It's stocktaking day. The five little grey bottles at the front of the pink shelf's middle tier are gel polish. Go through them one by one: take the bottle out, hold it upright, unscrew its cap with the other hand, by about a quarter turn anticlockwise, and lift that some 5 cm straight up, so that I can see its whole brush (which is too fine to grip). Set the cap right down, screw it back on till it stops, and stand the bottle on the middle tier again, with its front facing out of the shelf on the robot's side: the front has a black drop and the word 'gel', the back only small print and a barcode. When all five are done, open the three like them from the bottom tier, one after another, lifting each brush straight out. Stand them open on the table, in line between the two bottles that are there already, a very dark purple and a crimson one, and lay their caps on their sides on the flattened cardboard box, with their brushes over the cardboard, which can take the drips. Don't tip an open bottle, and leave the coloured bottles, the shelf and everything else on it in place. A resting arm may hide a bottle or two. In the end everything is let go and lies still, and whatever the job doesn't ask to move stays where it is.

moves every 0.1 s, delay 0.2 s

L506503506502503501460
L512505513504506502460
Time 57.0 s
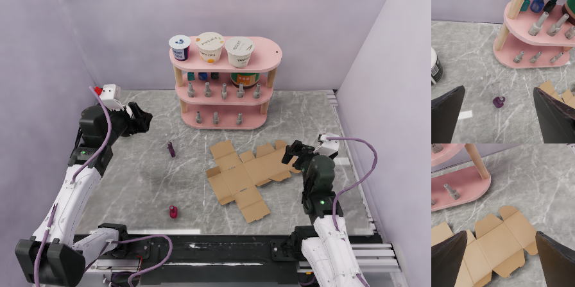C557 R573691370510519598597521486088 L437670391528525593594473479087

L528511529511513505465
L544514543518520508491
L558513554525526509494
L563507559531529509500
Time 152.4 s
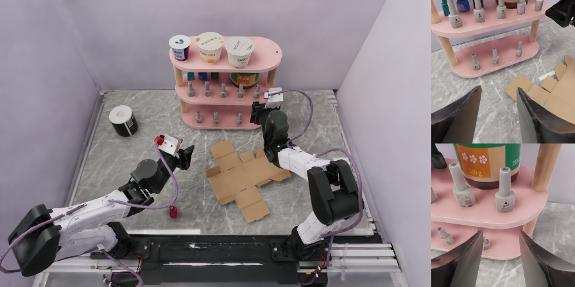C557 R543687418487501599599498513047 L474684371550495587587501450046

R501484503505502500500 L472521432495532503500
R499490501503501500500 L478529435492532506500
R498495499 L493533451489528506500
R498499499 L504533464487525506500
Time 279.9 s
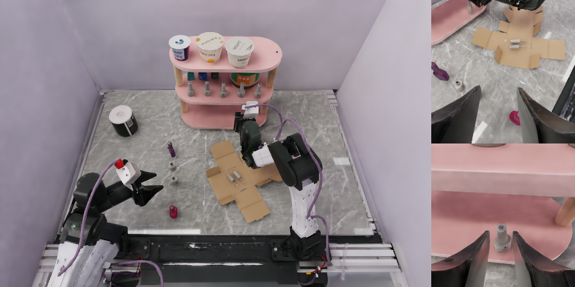C557 R529716429492503600600500508031 L456687341581517556557500418047

R495506507503497500500
R496508503501497500500
R497510502
R497512502
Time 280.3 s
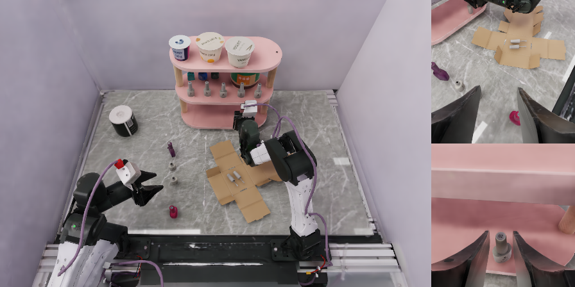C557 R528717433492500600600499508031 L456687341581517556557500418047

R497512502
R498511501
R499508501
hold
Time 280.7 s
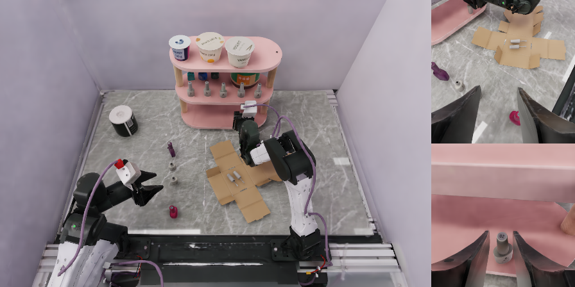C557 R528719433491500600600499509031 L456687341581517556557500418047

hold
hold
hold
hold
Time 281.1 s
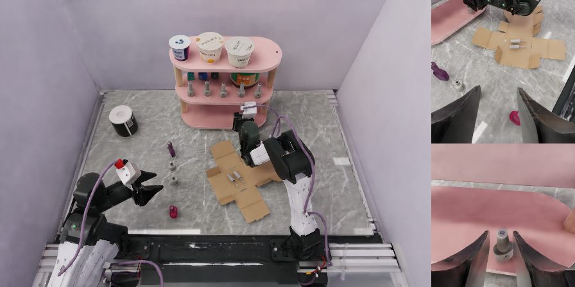C557 R528720433490501599599499510031 L456687341581517556557500418047

hold
R501500500500500500469
R501500500500500500469
R502501500500500500480
R502501500500500500489
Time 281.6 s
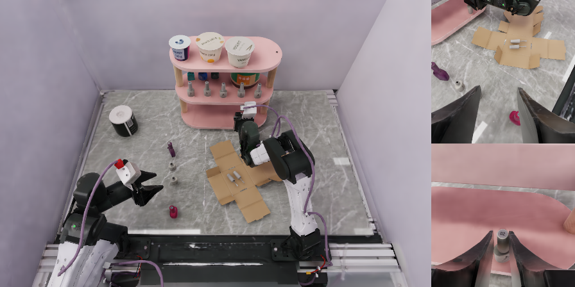C557 R528720433490501599599499510017 L456687341581517556557500418047

R501495499500500500489
R501489499500500500489
R501482497
R501475495
R502463480
R504452465
R501443444501497501490
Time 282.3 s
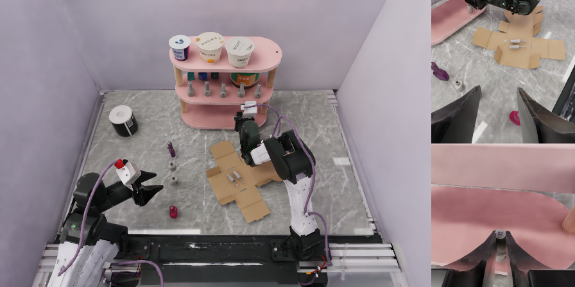C557 R528720433490501599599499510013 L456687341581517556557500418047

R496441430501494500490
R480450424500485500490 L502500501
R468462422498478499490 L505500502
R461474424496472497490 L521500511
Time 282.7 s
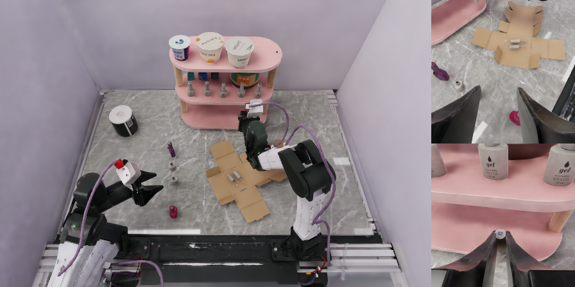C557 R529702420486498599599500514013 L456687341581517556557500418047

R455484424494468495490 L534500521501499500500
R452488422494465495490 L550500533501497499500
R451489421494464494490 L555500545502492498500
R452491419494463494490 L549498548503488497500
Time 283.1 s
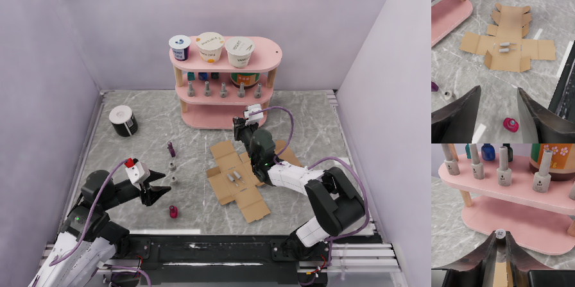C557 R518686400462495592593500538013 L465687340586518547548500412047

R452492419494463493490 L542492545505488495500
R458496426494466493490 L530483539507489493500
R463497434494470493490 L525472533509491490500
R475499454495479494490 L518473525508493491500
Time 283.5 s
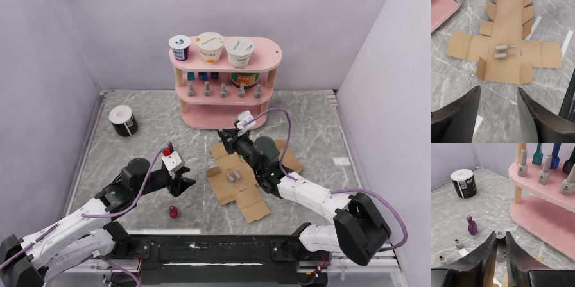C557 R505677381436495577577499564013 L481695348585527546548498412047

R485496470497486496490 L511480517506495493500
R494496483499493498490 L504484510504496495500
R498496489500496499490 L500486506503496496500
R499494491 L499488505502497496500
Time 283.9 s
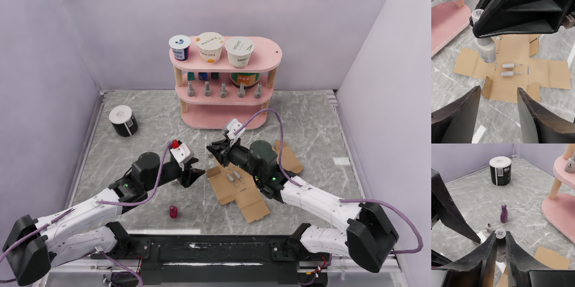C557 R495677367419503559559499581013 L488692356583521551552500415047

R499492491 L499491504502497497500
R499492491 L499492504501497497500
R499492492 L498494503501497498500
R499494495 L499495502
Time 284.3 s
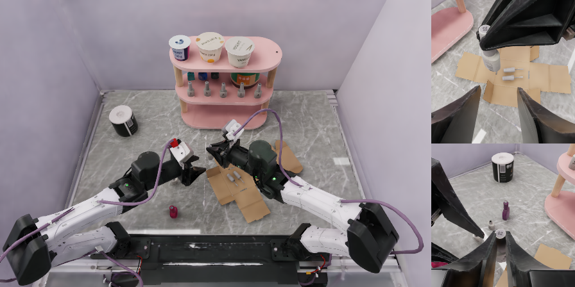C557 R495678366418504557557498582013 L489690357583518552553501415047

R499497499 L499497501
L500497500
L500498499
L500498499
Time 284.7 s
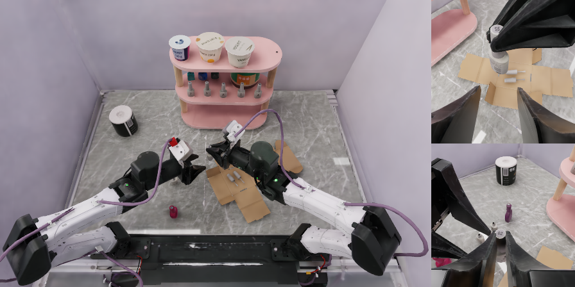C557 R495676364417503556556498583013 L489689358582517554555500417047

hold
R500502501
R500502501
R500502501
hold
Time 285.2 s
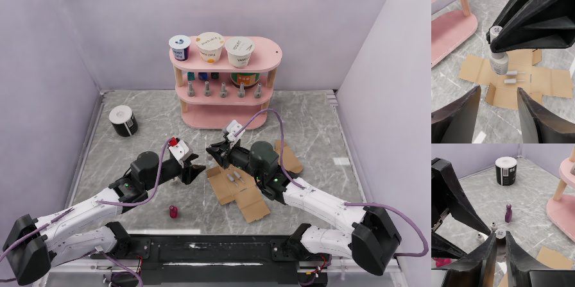C557 R494675364417503556556498583013 L489688358582516554555500417047

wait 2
L502501501
L504501503
L511501507
L517502511
L521504514
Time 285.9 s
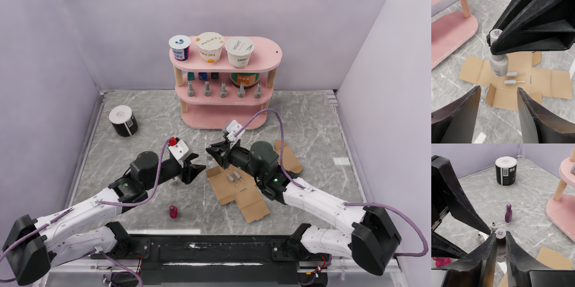C557 R494676364417503556556498583013 L489687358582516555555500417047

L521504515
L517502513
L513500510
L507500507
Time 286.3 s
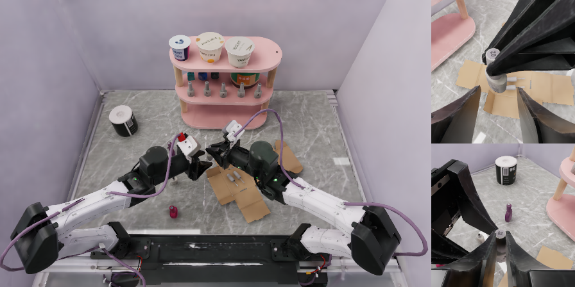C557 R494676364417503556556498583013 L495688361583517553554500416047

L504501505
L502503503
L502504503
L502505503
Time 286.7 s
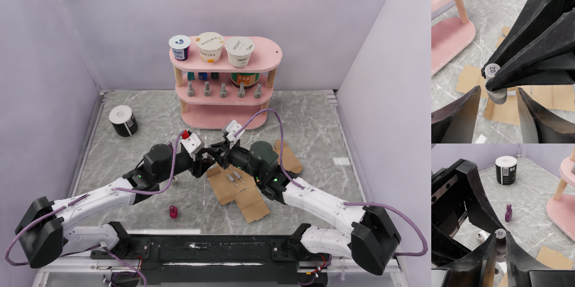C557 R494676364417503556556498583013 L497687363583516554554501416047

L502505502
L501505502
L500502501
hold
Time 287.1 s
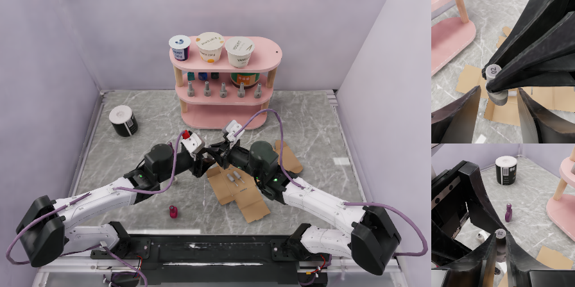C557 R494676364417503556556498583013 L497688363582517554555501416047

hold
hold
hold
L500501500500501500460
L500501500500501500460
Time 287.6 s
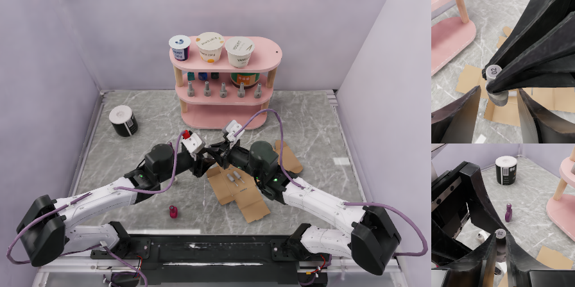C557 R494676364417503556556498583013 L497688363582516554555501416047

L500501500500501500465
L499500501500500500477
R500500499500497501490 L499500500500504500477
R500500499500493501490 L499500500500507500477
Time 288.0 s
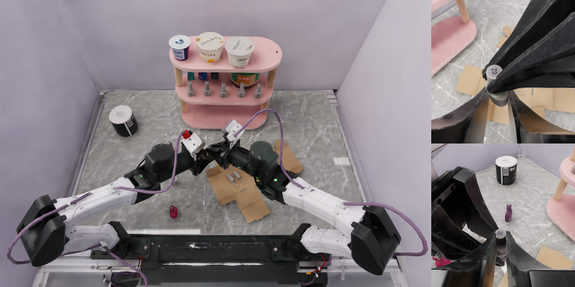C557 R494676364417503556556498583013 L497688364582516554555501417024

R499500498500484501490 L501500498500517500490
R498499497500476500490 L502500497500524501490
R498497495500470501490 L502498496501531501490
R498495493500466501490 L502496494502535500490
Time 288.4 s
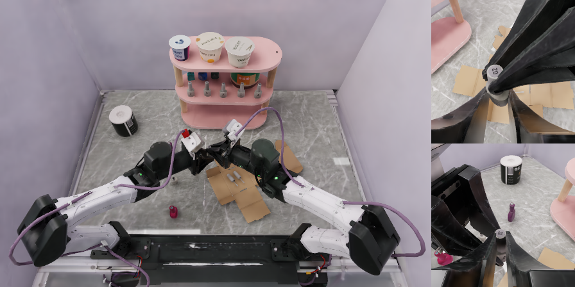C557 R494677364413503550550499587013 L497689364586517547548499412024

R498495489501463501490 L502497490502537500490
R498497486500462500490 L501499487502539500490
R498498483500461500490 L500500485502539500490
R498497481501462500490 L500500483501539500490
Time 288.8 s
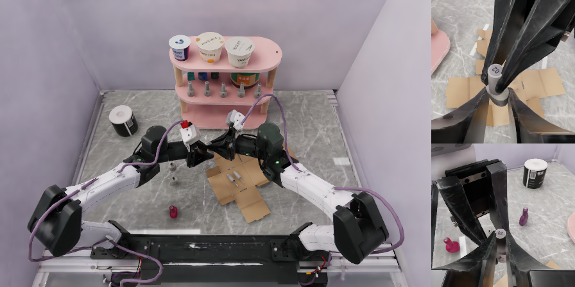C557 R494676367403502525525500597013 L498688366596516522523498403024

R499498480500468501490 L499500482501532500490
R500498481500474500490 L499501481500525500490
R500494481499482500490 L498501482500517500490
R499489485499488499490 L498500485500511500490
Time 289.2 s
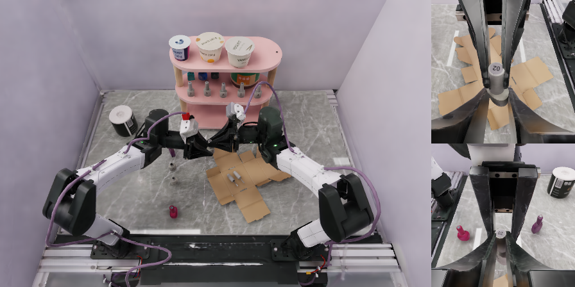C557 R494675368400501497497499600013 L499688366599515493493499400024

R499482489497493499490 L498501490500507500490
R500479492496496498490 L498501491499505500490
R500478493495497498490 L498502492498505500490
R501479492494498497490 L499501493498504501490
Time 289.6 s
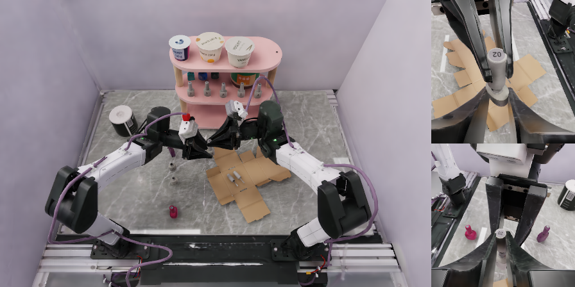C557 R493669365401499485485495599013 L499687364598515485485500401024

R501486492493499497490 L499500495498503500490
R501492491493499497490 L499500498
R502498491493499497490 L500501499
R502499491494499497490 L500502500
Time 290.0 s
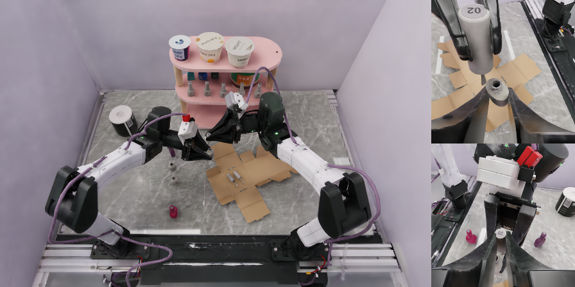C557 R493663366401499484484494599013 L499687362597515481481499402024

R502498491495499498490
R502498492496500498490
R501498492496500498490
R501498492496500498490
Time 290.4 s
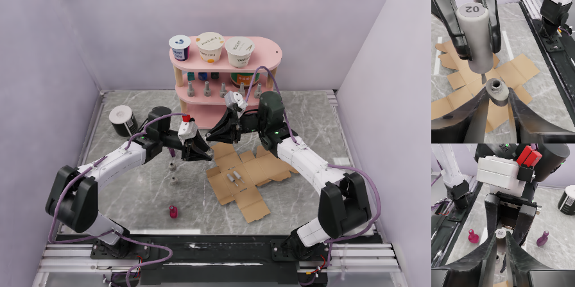C557 R493663366401500484484497599013 L499687362597515480480499402024

R501498493497500499490
R500498495
R500500497
R499502499
